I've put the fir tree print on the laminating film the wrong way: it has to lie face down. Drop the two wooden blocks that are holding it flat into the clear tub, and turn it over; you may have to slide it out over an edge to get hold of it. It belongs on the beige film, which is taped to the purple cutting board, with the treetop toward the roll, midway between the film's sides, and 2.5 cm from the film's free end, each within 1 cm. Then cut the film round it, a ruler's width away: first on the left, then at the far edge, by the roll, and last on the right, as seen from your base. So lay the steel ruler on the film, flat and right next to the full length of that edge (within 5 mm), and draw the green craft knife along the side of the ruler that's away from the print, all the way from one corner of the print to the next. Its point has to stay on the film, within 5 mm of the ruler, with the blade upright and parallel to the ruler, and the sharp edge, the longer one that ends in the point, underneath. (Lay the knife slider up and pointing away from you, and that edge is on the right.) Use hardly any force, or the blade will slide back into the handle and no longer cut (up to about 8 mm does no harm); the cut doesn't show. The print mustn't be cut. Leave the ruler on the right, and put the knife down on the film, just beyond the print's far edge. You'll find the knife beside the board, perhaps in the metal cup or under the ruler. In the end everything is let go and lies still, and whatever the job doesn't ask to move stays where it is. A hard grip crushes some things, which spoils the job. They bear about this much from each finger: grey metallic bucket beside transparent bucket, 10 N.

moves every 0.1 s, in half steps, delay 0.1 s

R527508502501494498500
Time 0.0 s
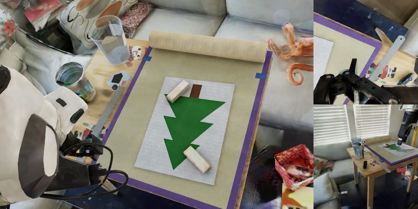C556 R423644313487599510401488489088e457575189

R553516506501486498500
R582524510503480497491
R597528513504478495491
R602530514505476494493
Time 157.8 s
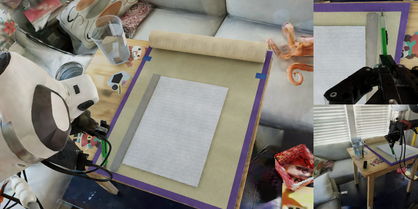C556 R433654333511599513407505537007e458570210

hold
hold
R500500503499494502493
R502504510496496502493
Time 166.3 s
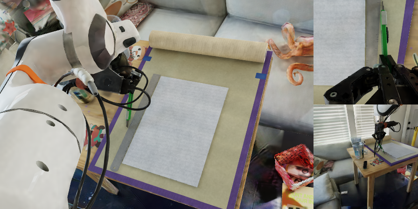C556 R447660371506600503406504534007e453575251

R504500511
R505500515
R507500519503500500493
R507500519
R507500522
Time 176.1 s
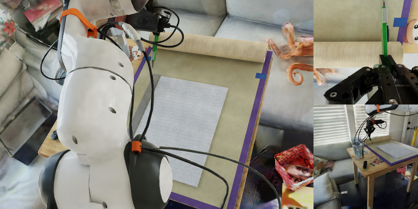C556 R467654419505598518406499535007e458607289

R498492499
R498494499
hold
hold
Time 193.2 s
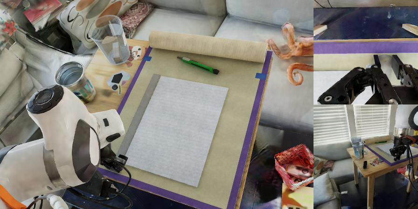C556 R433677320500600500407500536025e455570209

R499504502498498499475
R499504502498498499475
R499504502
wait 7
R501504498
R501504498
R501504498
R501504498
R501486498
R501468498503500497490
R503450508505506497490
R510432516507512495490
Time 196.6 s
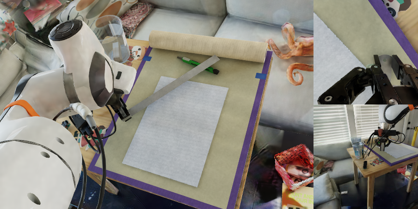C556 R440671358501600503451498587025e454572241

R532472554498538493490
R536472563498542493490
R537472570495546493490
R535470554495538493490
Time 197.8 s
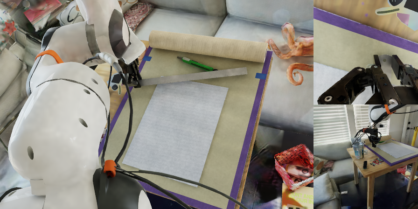C556 R448671387502600500505500600025e455585268

R530466557497538495490
R528470559497536495490
R525474554498536496490
R525474548498532496490
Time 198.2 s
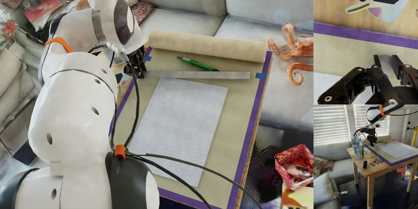C556 R451672397503600499523501597025e455593277

R521482537500526497490
R516486524498520499490
R514488515498516499490
R510482506498514499490
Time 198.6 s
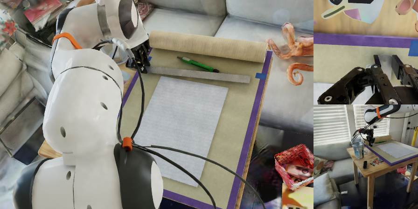C556 R453675403503600499531500595025e455599283

R510480501498512499490
R508478497500510500490
R508482494500508500490
R508488494499508502490
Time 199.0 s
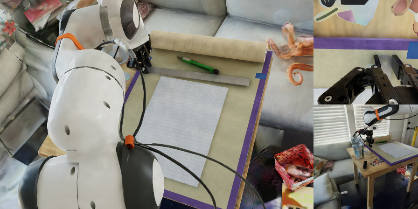C556 R453677403503600498533500594025e455600284

R508488494499508502490
R508488494499508502490
R508488494500506500490
R508488494500506500490
R508488494500506500490
R508488494500506500490
R508488494500506500490
R508488494
R508488494
R509486492500506500490
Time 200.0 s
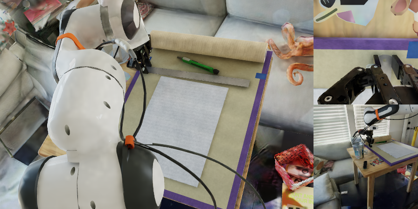C556 R453677403503600498534501594025e455600284

R509486492500506500490
R511486491500508503490
R514486491500508503490
R514486491500508503490
R515486489502508501490
R515488489502508501490
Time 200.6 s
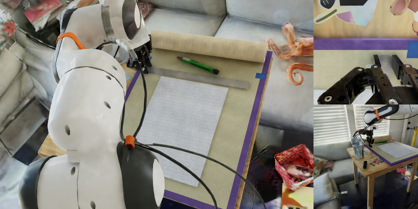C556 R453677403501600498536501593025e455600284

R515488489502506501490
R515488489
R515488489
R515488489
R515488489
R513490488
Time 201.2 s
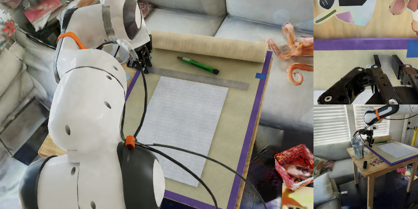C556 R454677403501600499537501593025e456600284

R510490488
R508490488
R504490490
R500490494
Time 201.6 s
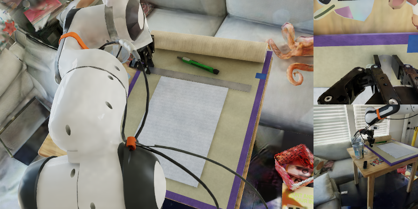C556 R456677402501600499538501592025e456599283

R496490499
R493490502
R495492503
R495494503
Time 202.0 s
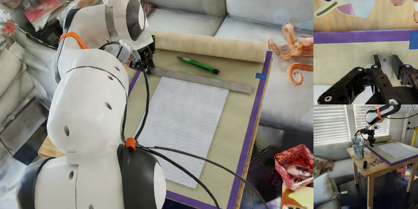C556 R456676402501600499538501592025e456598282

R495498503
R495500503
R497500503
hold
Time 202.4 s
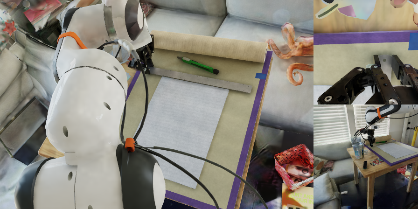C556 R455675402501600499538501592025e456598282

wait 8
R502500504
R502502504
R502502504
R503504505
R503504505500498500490
R502504504
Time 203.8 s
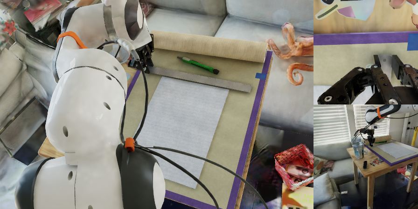C556 R455675402501600499538500592025e456598282

hold
hold
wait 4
R500500500498496499490
R500498500498494499490
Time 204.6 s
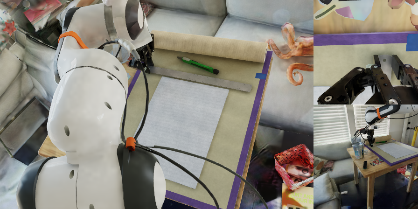C556 R455676403501600499538500593025e456599283

hold
hold
R501500496
R501500496
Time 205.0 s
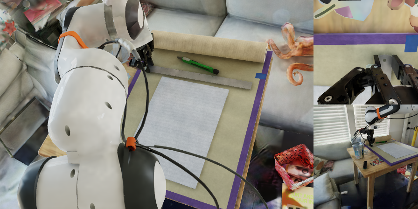C556 R455676403501600500536500593025e456599283

R501500496
hold
hold
hold
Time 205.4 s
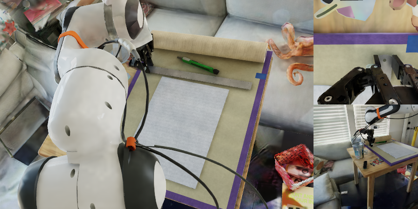C556 R455676403501600499536501593025e456599283

hold
hold
hold
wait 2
R500500500500500500514
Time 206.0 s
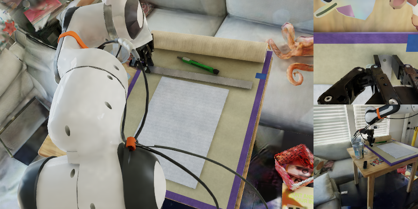C556 R455676403501600499535501594025e456599283

R500500500500500500509
R500500500500500500509
hold
hold
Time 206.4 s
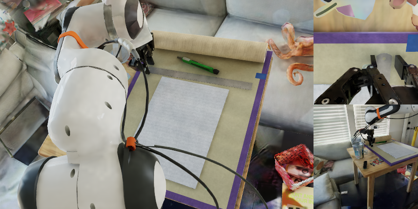C556 R455675403502600499535501594034e456599283

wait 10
R500500500500502503500
R498502499
R498502499500504503500
R500504497502506504500
R498504499502506504500
R497504497502506504500
R494504498
R494504498
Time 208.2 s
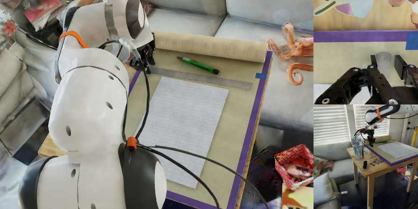C556 R456676403501600499536501593034e456599283

R494504498
R496502499
hold
hold
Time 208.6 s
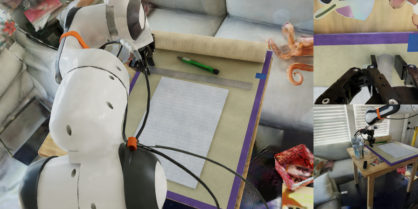C556 R455677403500600499538501593034e456599283

R500494497
R500494497
R500496497
hold
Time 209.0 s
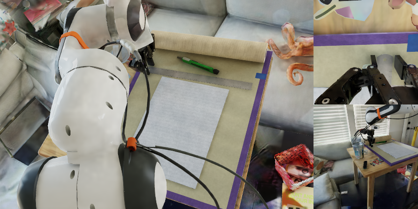C556 R455676402500600500538500592034e457598282

hold
hold
hold
R500500503498498499466
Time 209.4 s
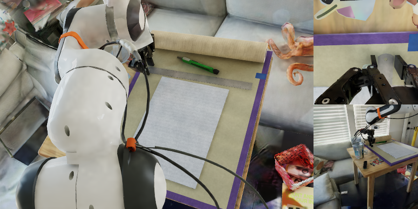C556 R455676402500600500538501593034e456598282

R500500503500498500466
R500500503500498500469
R502500501498500499478
R502500501498500499487
